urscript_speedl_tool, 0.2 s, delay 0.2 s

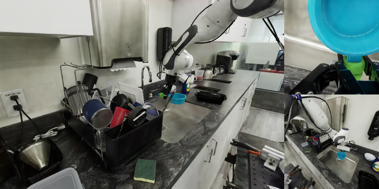R 168 348 911, -15 99 7, -44 -1 -90, 35. Camera 428, 0 34 94, 100 1 0

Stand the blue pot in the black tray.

speedl(in_tool([0.193, -0.220, -0.032, 0.00, 0.00, 0.00]), a=5)
rq_move(255)
